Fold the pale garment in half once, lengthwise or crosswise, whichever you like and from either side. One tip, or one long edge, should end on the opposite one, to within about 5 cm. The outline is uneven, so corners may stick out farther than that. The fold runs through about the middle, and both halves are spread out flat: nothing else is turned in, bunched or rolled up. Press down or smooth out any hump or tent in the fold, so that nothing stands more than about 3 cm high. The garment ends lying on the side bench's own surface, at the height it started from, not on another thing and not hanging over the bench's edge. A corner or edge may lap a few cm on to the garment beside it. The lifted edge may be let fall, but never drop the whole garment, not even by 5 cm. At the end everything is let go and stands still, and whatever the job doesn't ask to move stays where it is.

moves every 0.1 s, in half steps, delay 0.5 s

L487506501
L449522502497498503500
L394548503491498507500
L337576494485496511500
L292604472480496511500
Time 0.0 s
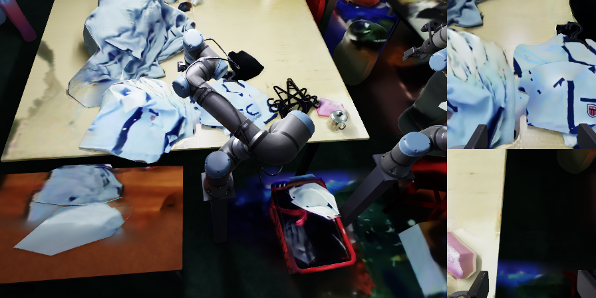C556 R735729541496589546599498512087 L468724512494587549599501511088

L261630439477494512500
L245654400475496509500
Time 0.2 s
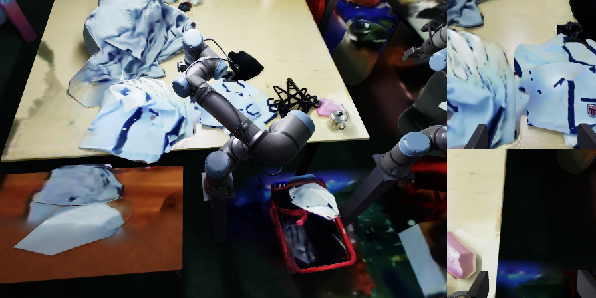C556 R735729541496589546599498512087 L466725512493587549599501511088

L335604423482498506500
L338616394481498503500
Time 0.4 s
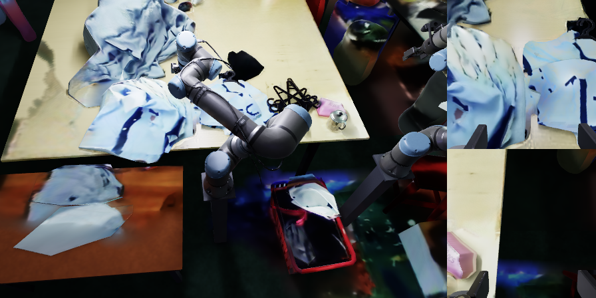C556 R735729541496589546599498512087 L447733511489589543599506512088

L331642350478498501500
L352630363480498500500
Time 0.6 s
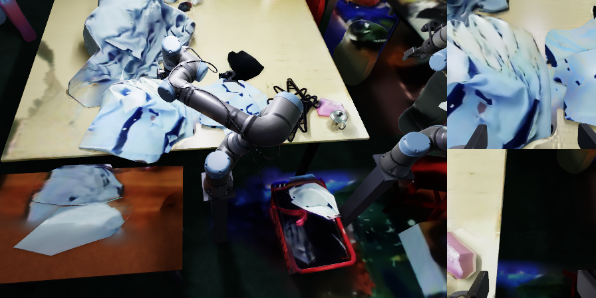C556 R735729541496589546599498512087 L425745505485592537599511513088

L379634344480500496500
L391652308478500495500
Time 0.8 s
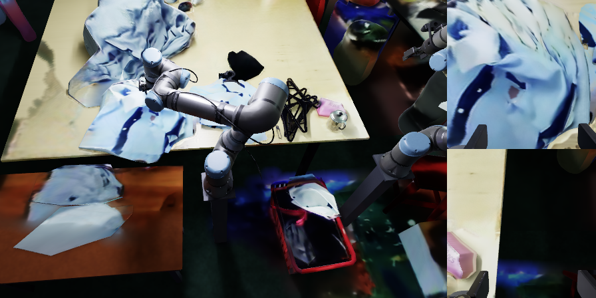C556 R735729541496589546599498512087 L410755498484594531598513513088

L407638326481498494500
L441632323483500493500
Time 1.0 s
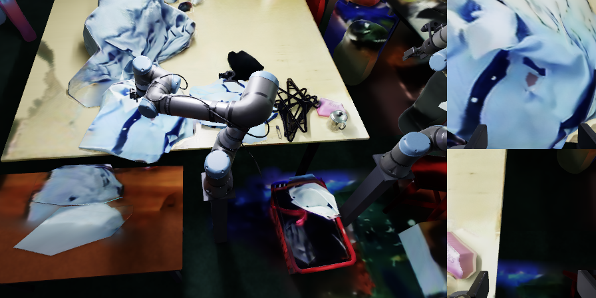C556 R735729541496589546599498512087 L396765487482595526598515513088

L464642304485500489500
L471626327487500490500
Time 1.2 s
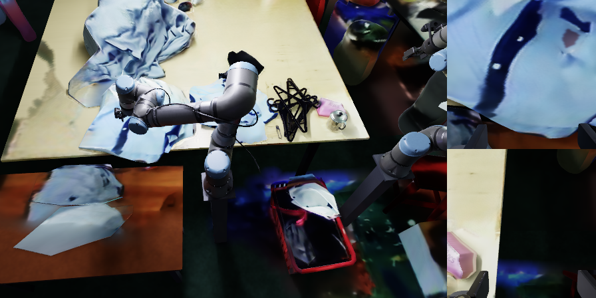C556 R735729541496589546599498512087 L387774477482596521598515512088

L498614342489502489500
L515616341490502487500
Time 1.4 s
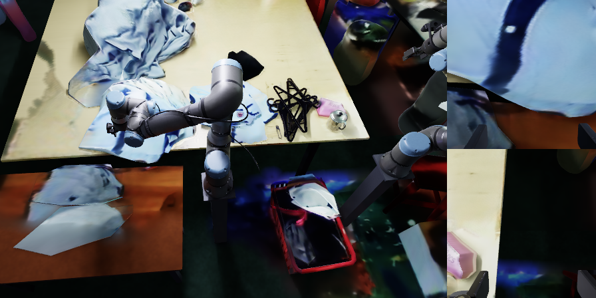C556 R735729541496589546599498512087 L375793453485598512598514511088

L535648300490502483500
L545618343493502486500
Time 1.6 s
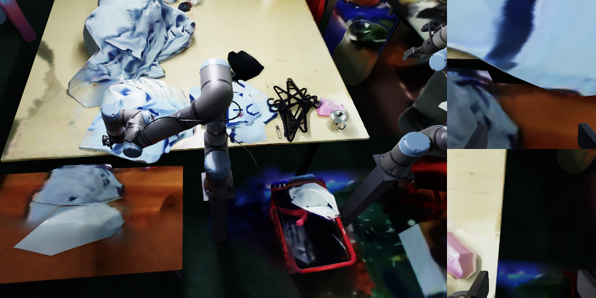C556 R735729541496589546599498512087 L371806434488599507599511511088

L543586388496502490500
L530552435498500495500
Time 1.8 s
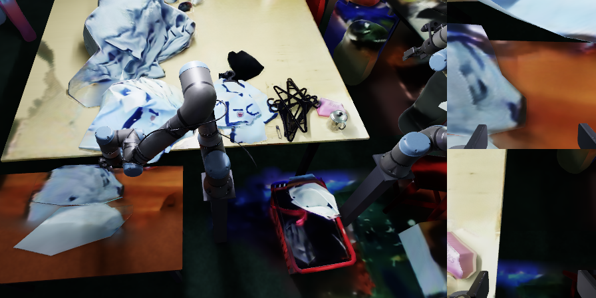C556 R735729541496589546599498512087 L371815422491599504599509510088

L514524471
L505508493
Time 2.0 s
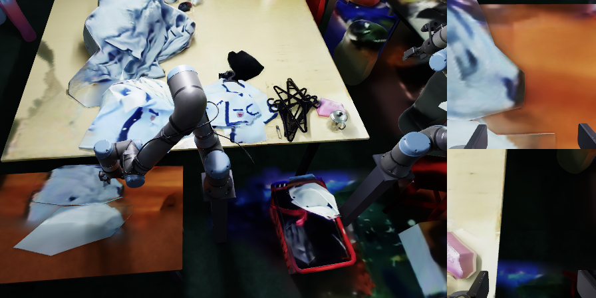C556 R735729541496589546599498512087 L373825408495600502599505510088

hold
hold
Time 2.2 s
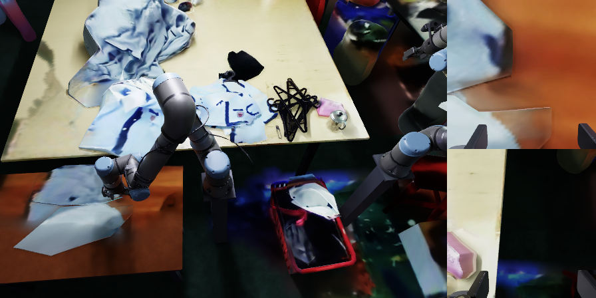C556 R735729541496589546599498512087 L377834396499600500600501509088

hold
L506512502501500498462
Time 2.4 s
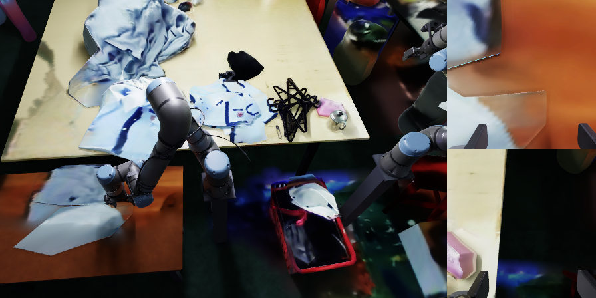C556 R735729541496589546599498512087 L379837393499600500600501509088

L510522507501502498462
L514530508500502500464
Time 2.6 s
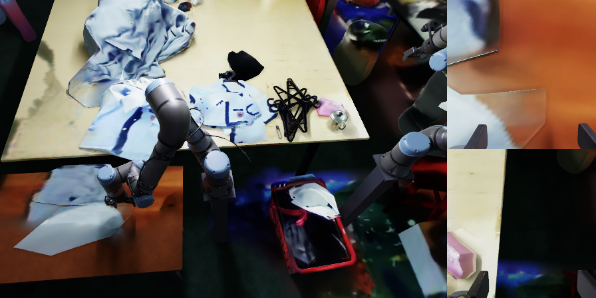C556 R735729541496589546599498512087 L379837393500600500600500509088

L514530508500502500481
L512530507
L512528507
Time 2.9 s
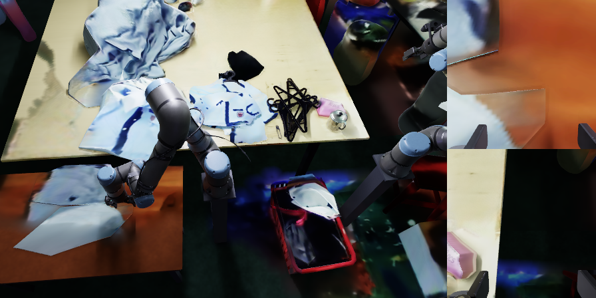C556 R735729541496589546599498512087 L379838393500600500600500509078

L507516503
L504514502
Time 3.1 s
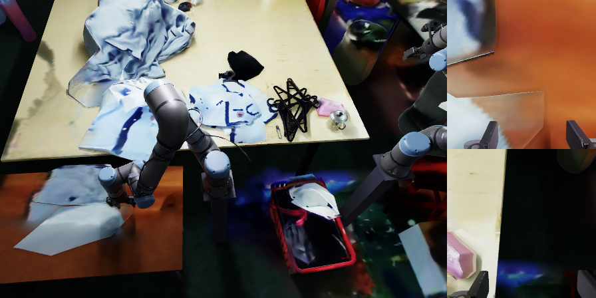C556 R735729541496589546599498512087 L380841394500600500600500508051

L500512500
L500514500
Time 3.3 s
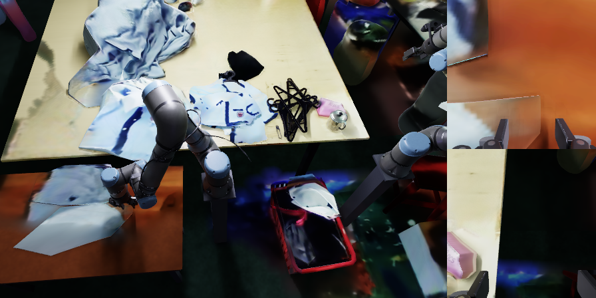C556 R735729541496589546599498512087 L381843394500600500600500508050

L502510501
L500506500500500500460
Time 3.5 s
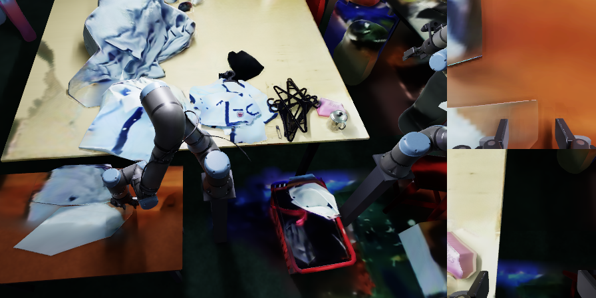C556 R735729541496589546599498512087 L382845395500600500600500508050

L500504500500500500460
L500502500500500500460
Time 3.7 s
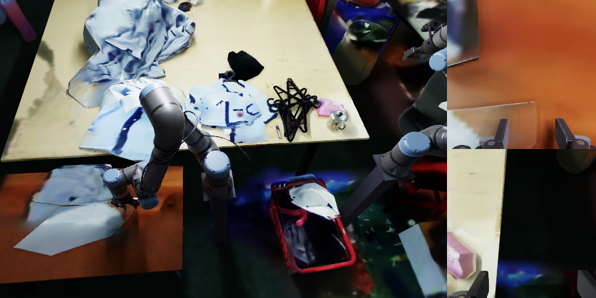C556 R735729541496589546599498512087 L382846394500600500600500508050

L500500500500500500469
L500500500500500500485
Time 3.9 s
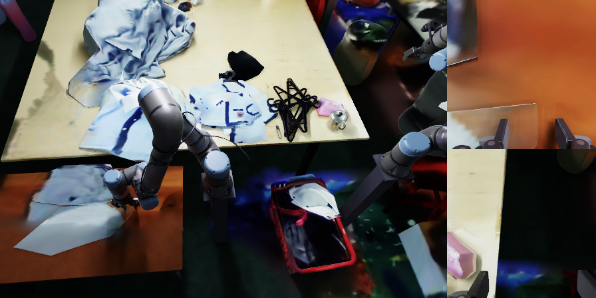C556 R735729541496589546599498512087 L382847394500600500600500508050

L500500500500500500491
L500500500500500500491
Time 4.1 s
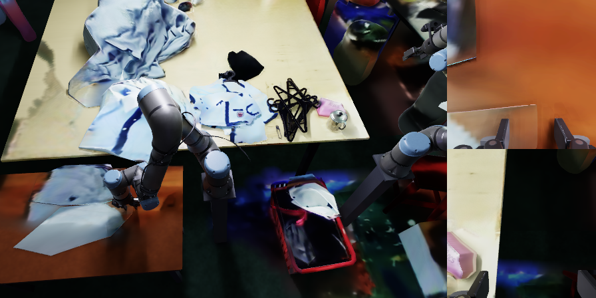C556 R735729541496589546599498512087 L382847395500600500600500508024

L500500500500500500491
hold
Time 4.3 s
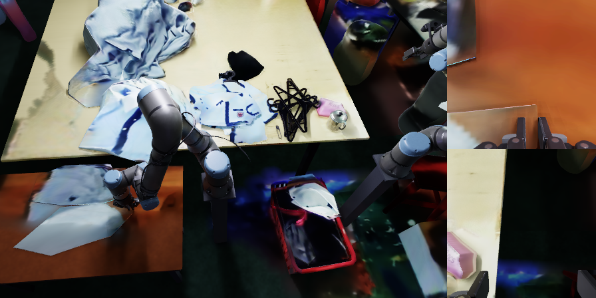C556 R735729541496589546599498512087 L382847394500600500600500508009

hold
hold
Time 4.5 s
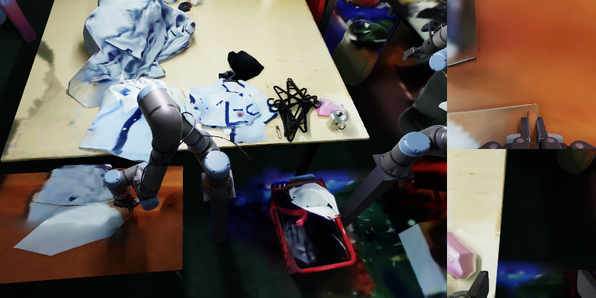C556 R735729541496589546599498512087 L382847395500600500600500508009

hold
L501488498
L500476496502500501491
L501466494504498500491
L499466493506498501491
L499466493
L496466494504500502491
L498478495
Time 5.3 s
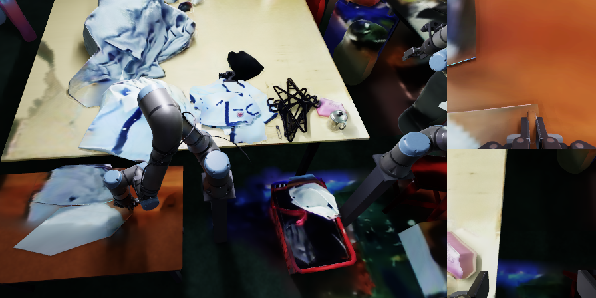C556 R735729541496589546599498512087 L382845394500600501600500508009

L497488497
hold
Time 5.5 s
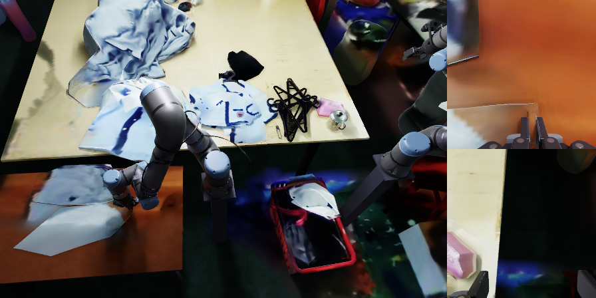C556 R735729541496589546599498512087 L383842394500600503600499509009

hold
L488486493501498503491
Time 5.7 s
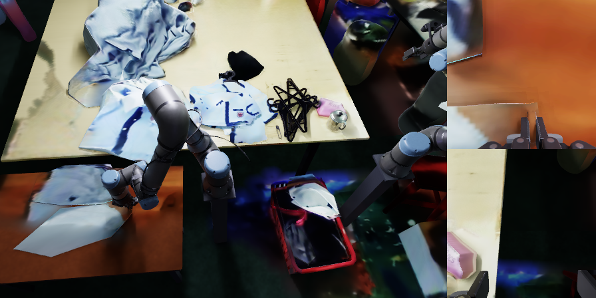C556 R735729541496589546599498512087 L382839393500600504600500509009

L462454477504494506491
L429404457511486511491
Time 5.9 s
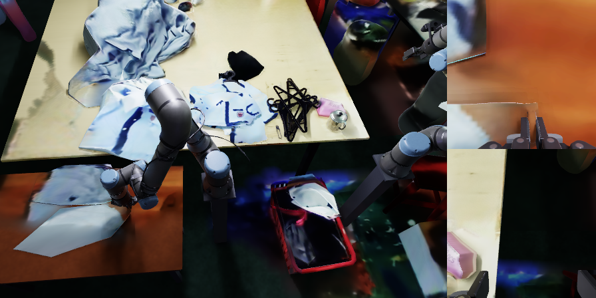C556 R735729541496589546599498512087 L382839393500600504600500509009

L408352441515482515491
L405312433516478518491
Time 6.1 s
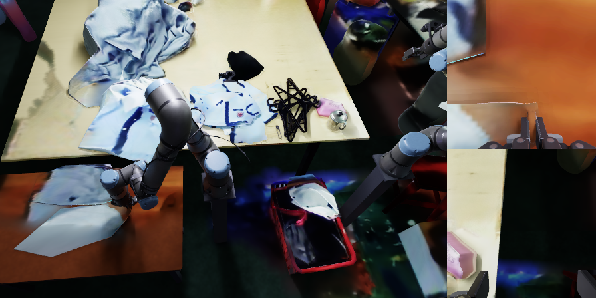C556 R735729541496589546599498512087 L382839393500600504600500509009

L416290436516478520491
L438292447516478518491
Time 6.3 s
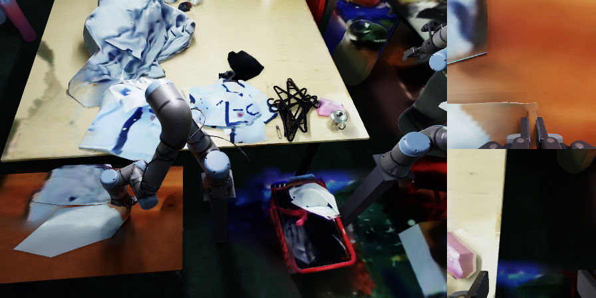C556 R735729541496589546599498512087 L378834391498600506599502511009

L460322461513482514491
L479378478509488510491
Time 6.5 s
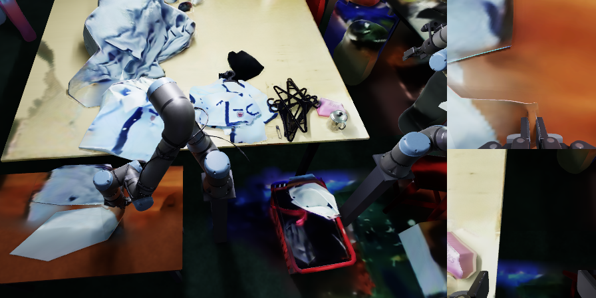C556 R735729541496589546599498512087 L370820386492599511598506517009

L491444490502494505491
L499484497
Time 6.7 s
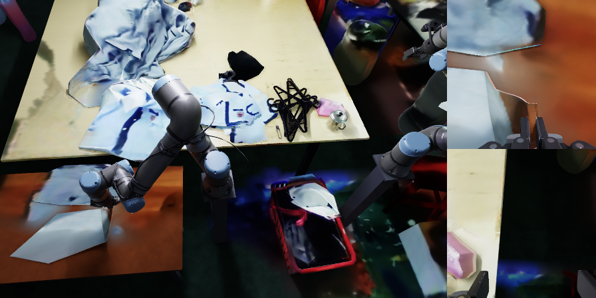C556 R735729541496589546599498512087 L362801380486598515596510525009

hold
hold
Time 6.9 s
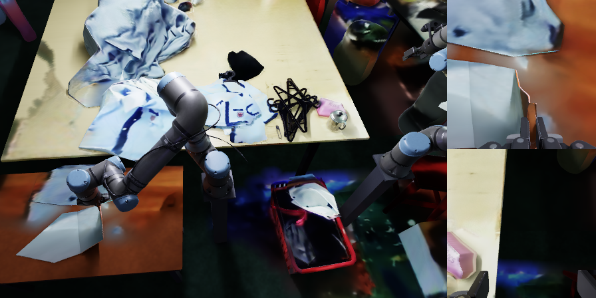C556 R735729541496589546599498512087 L359785377481596519594513530009

hold
hold
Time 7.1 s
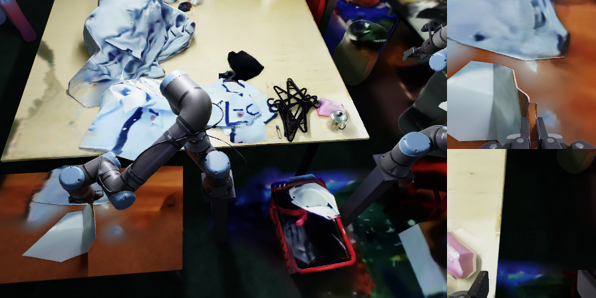C556 R735729541496589546599498512087 L359781376479596519594514532009

L490500493
L464504476498498499491
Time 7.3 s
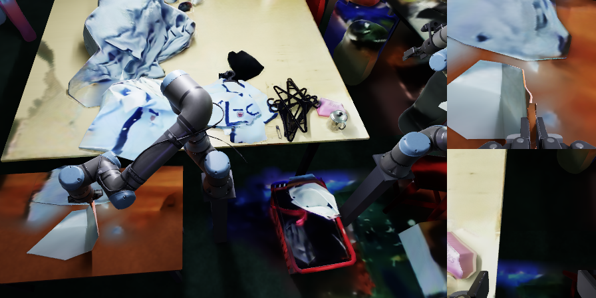C556 R735729541496589546599498512087 L359781376479596519594514532009

L426512453494496499491
L388526431490492498491
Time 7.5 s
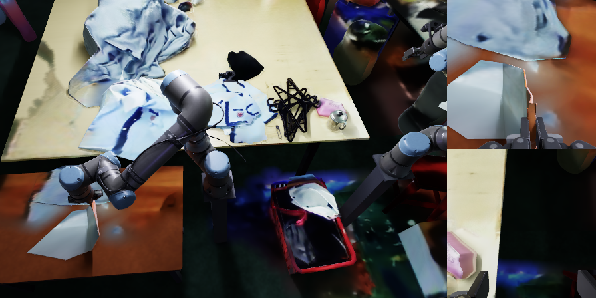C556 R735729541496589546599498512087 L359781376479596519594514532009

L357540417487488499491
L330560410485486500491
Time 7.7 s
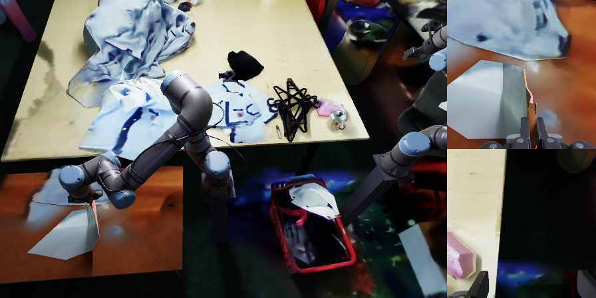C556 R735729541496589546599498512087 L358781376479596519594515532009

L312580411484484502491
L303602416481484503491
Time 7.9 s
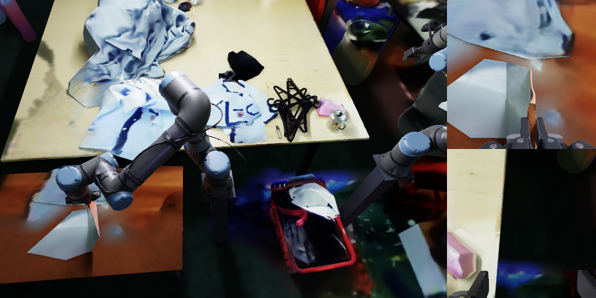C556 R735729541496589546599498512087 L350782370479596516593515533009

L305622428483482504491
L313638444482482506491
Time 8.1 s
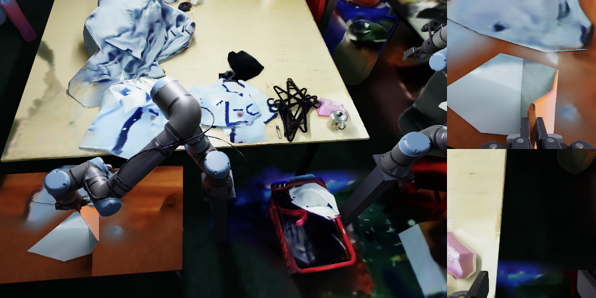C556 R735729541496589546599498512087 L341784365479597513592516535009

L328646459484482506491
L350646475486482507491
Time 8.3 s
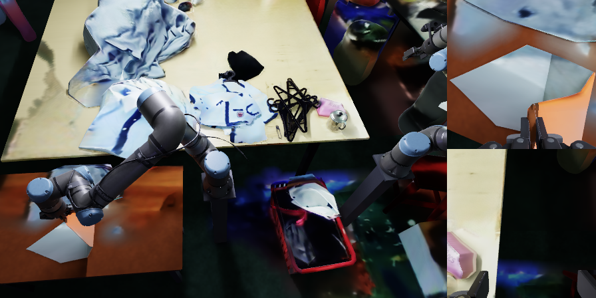C556 R735729541496589546599498512087 L324791356478597506590518539009

L375640488488484508491
L403624498491486507491
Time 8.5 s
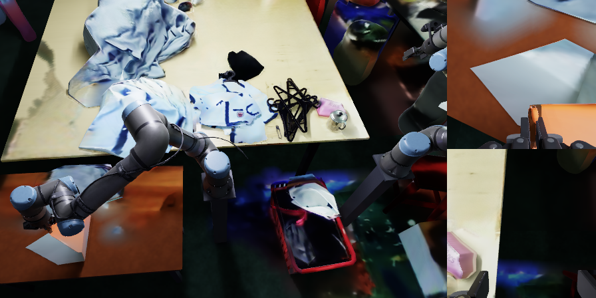C556 R735729541496589546599498512087 L301804348476597498587523544009

L431596503493490506492
L459562504497494503491
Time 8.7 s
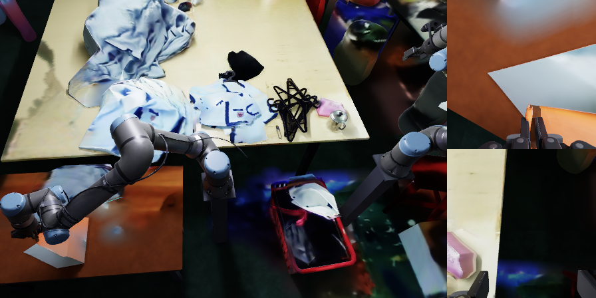C556 R735729541496589546599498512087 L286817344474596491584527547009

L483530504
L497510503
